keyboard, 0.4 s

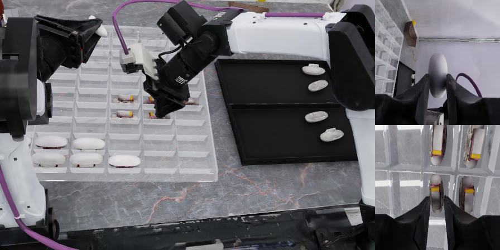R 41 673 589, -54 84 -8, -15 0 99, 21. L -102 532 657, 32 2 95, 0 -100 2, 22. Camera 713, 12 77 63, 99 -16 0

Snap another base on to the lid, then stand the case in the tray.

R> d1 f2 s1 x1 L> x22
